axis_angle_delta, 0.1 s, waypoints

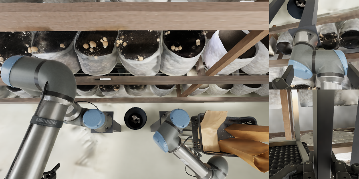R -220 -559 556, 98 20 7, -20 98 0, 27. L -211 406 1270, 54 -21 -81, 26 96 -7, 87. Camera -103 13 1931, 35 0 -94, -1 -100 0

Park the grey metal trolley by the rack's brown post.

right position: 1.9 -2.1 0.0; rotation: -0.12 0.26 0.96 0.4; gripper: 0.0
left position: 0.1 0.0 0.0; rotation: 0.27 -0.20 0.94 0.9; gripper: 8.8
